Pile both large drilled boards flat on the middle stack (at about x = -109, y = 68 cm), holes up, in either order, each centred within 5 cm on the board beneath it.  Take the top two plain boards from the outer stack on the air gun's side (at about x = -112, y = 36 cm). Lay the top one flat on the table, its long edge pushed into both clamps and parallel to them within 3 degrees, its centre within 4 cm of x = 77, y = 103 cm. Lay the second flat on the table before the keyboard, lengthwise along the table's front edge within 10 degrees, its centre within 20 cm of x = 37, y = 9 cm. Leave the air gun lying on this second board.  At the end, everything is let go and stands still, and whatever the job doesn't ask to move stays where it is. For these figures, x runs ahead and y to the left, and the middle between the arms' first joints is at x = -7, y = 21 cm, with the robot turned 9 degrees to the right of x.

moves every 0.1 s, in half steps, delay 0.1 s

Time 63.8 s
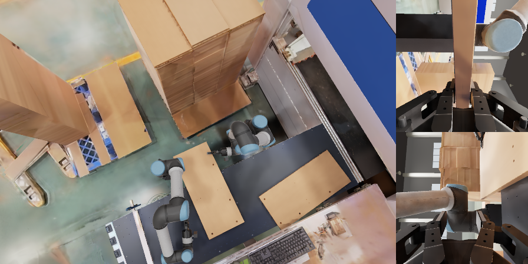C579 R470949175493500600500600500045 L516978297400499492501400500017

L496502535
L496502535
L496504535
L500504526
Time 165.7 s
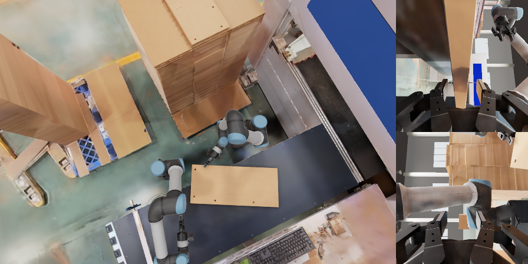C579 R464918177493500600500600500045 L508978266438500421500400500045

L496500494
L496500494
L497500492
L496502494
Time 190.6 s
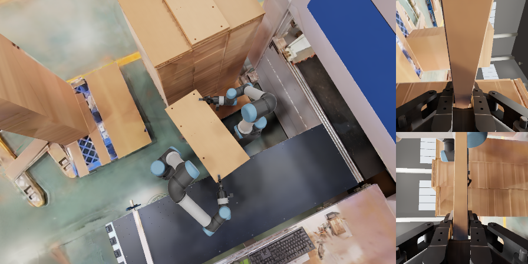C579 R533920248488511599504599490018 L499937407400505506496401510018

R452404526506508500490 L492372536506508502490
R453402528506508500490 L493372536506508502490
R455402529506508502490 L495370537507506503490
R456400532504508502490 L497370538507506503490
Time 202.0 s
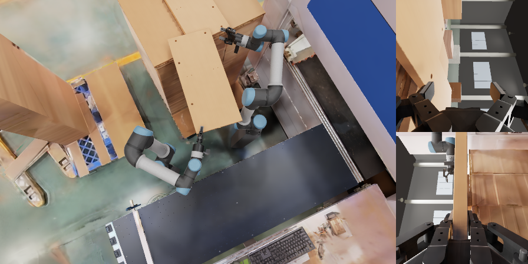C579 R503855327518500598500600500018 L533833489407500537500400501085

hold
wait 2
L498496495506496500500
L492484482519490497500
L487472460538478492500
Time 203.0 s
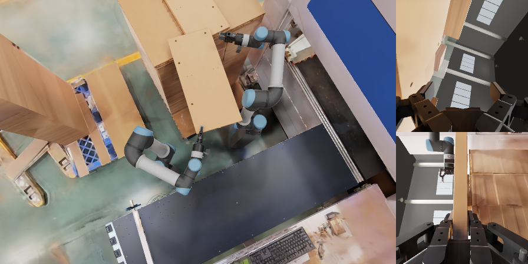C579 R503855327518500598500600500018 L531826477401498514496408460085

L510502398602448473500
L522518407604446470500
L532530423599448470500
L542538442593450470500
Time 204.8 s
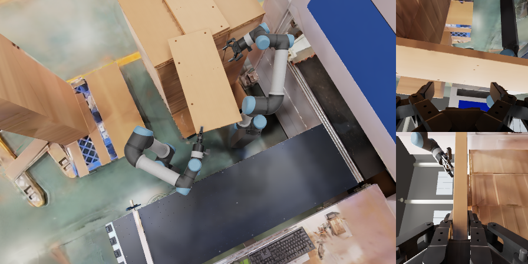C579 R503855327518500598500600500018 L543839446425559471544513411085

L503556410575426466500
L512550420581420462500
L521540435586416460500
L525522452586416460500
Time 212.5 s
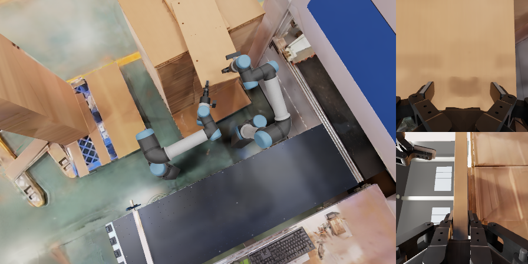C579 R513856409514501599499600499018 L551844426489594533594500533085

R496498535
R496498535
R498498532
R496496531
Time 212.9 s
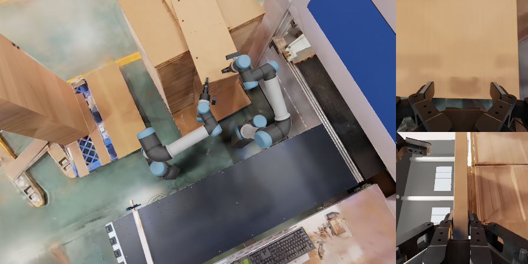C579 R513856415514501599499600499018 L551844426489594533594500533085

R495496528
R495496526
R494498524
R495498522
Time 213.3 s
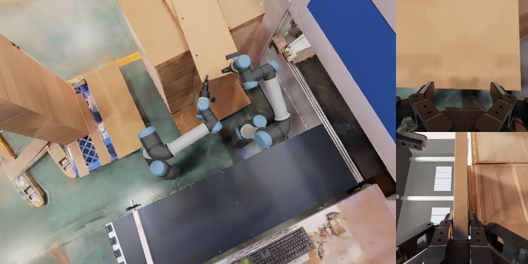C579 R512856419514501599499600499018 L551844426489594533594500533085

R496498520
R497496518
R497496518
R496496516
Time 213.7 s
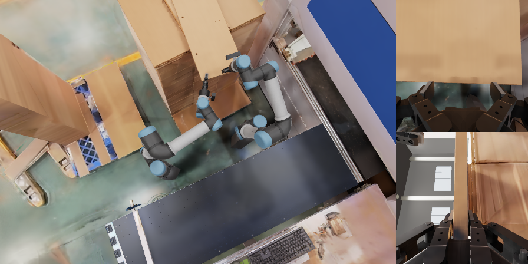C579 R512856422514501599499600499018 L551844426489594533594500533085

R496496516
R496496514
R496496514
R497496512
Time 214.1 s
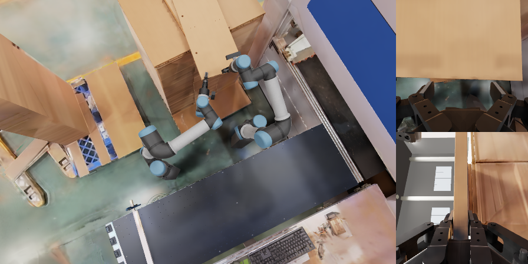C579 R512856424514501599499600499018 L551844426489594533594500533085

R495496511
R496496509
R496496509
R498496510
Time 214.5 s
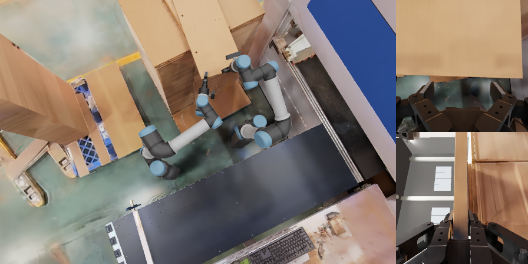C579 R511856425514501599499600499018 L551844426489594533594500533085

R497496512
R498496510
R496496509
R496496509
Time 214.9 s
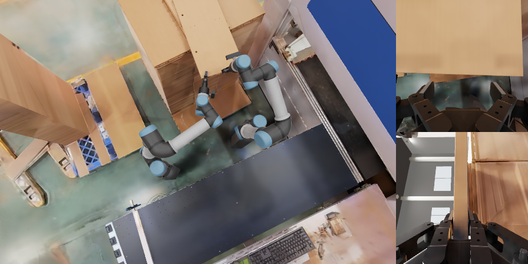C579 R511856427514501599499600499018 L551844426489594533594500533085

R496496509
R498496510
R498496510
R496496509
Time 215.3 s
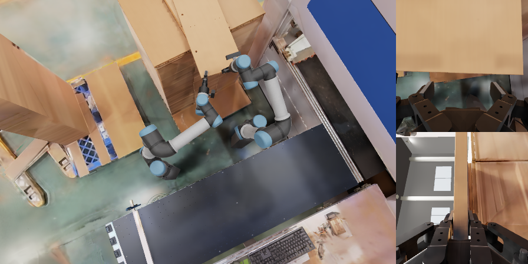C579 R511856427514501599499600499018 L551844426489594533594500533085

R497496507
R496496505
R498496504
R497496503
R497494503
R497496503
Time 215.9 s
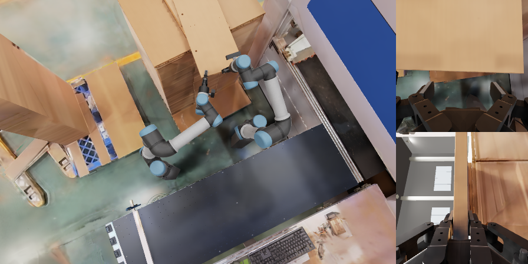C579 R511856428514501599499600499018 L551844426489594533594500533085

R499496502
hold
hold
hold
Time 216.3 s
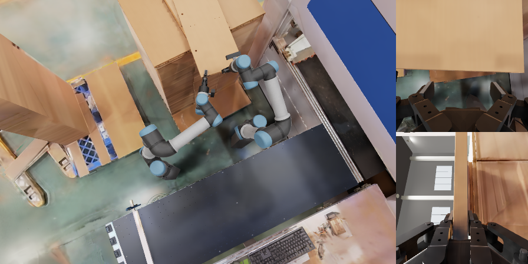C579 R511856428513500599500600500018 L551844426489594533594500533085

hold
R500500500500502500527
R500500500500502500527
R500500500500502500527
R498498499500500500519
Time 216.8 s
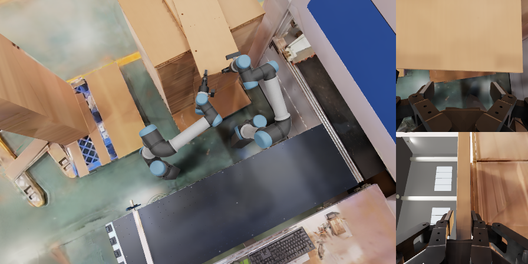C579 R511856429514500599500600500027 L551844426489594533594500533085

R498502499500500500508
R501504498
R501504498
R500504500
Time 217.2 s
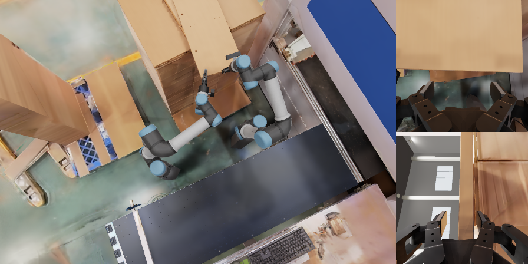C579 R511855429514500599501600500045 L551844426489594533594500533085

R500504500
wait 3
R496502490
R489502480
R484500472
R482500471
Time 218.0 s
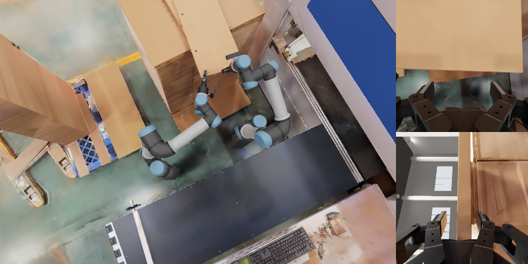C579 R509856426514500599500600500045 L551844426489594533594500533085

R482500471
R484500472
R486498472
R486498472 L505500498
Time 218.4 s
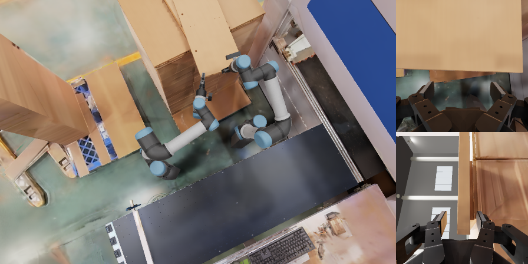C579 R507856422514500599500600500045 L551844426489594533594500533085

R484500472 L512500498500502500500
R484500472 L516500498
R484500472 L517500501
R484498472 L517502501498502499500
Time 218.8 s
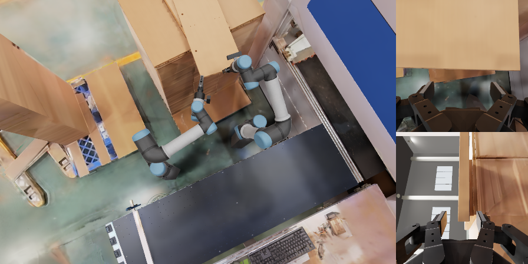C579 R504856417514500599500600500045 L553844425489594533595500533085

R484500472 L517502501498504499500
R484500472 L515502500
R489496480 L510512502
R494490489 L505526504
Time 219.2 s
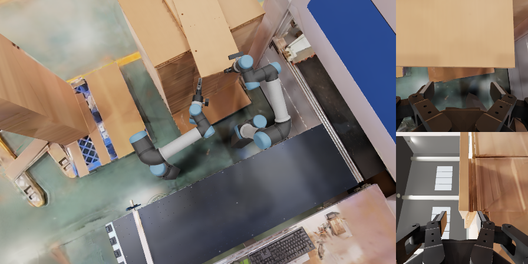C579 R500856411514500599500600500045 L556844425490594532595500531085

R498486495 L500534504
R496486494 L500534504
R497484492 L500532504
R497484492 L500534504
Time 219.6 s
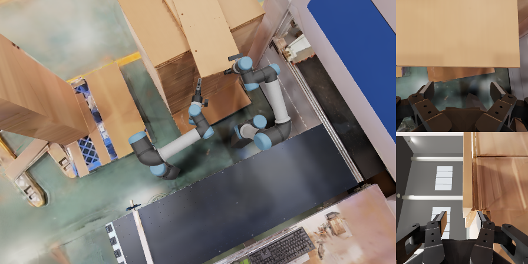C579 R499854410514500599500600500045 L556850425490594532595500531085

R497484492 L500534504
R496486494 L501530503
R497480492 L499528508
R497474492 L498526514
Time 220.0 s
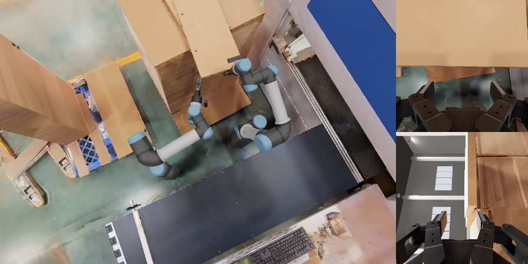C579 R499852409514500599500600500045 L556855426490594532595500531085

R497476492 L498522514
R489484489 L500514511
R482490482 L499506508
R475492477 L498504510
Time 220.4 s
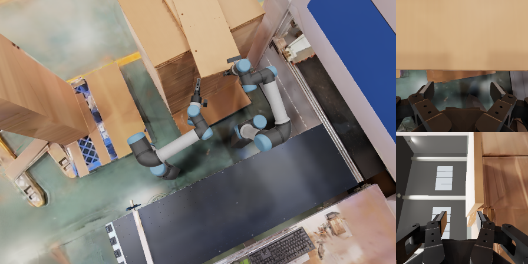C579 R498849408514500599500600500045 L555858427490594532595500531085

R475492477 L498504510
R476494479 L497504512
R478494480 L498504510
R476494479 L500502511
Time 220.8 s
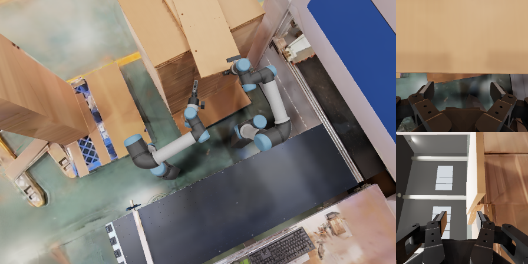C579 R493847403514500599501600500045 L555859429490594532595500531085

R476494479 L500500511
R475494477 L499500513
R477496477 L499500513
R477496477 L500500511
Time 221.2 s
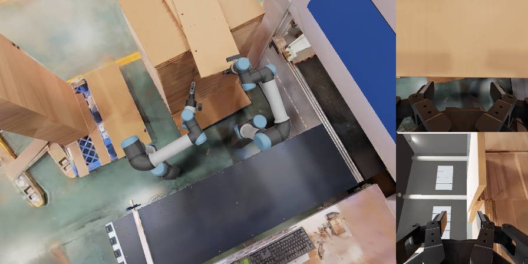C579 R489846399514500599501600500045 L554859430490594532595500531085

R478496480 L500500511
R476494479 L498500521
R476494479 L496498531502498501500
R476496479 L495498537
